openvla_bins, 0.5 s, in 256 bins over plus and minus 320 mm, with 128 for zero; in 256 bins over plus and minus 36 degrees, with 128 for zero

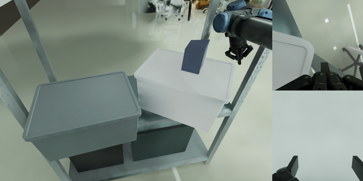R 1095 761 -406, 48 63 62, 17 62 -76, 87. L 569 -157 920, 41 71 57, 90 -19 -40, 0. Camera 761, -2 -77 -64

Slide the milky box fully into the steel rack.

128 128 128 128 128 128 253 129 129 128 125 123 128 0
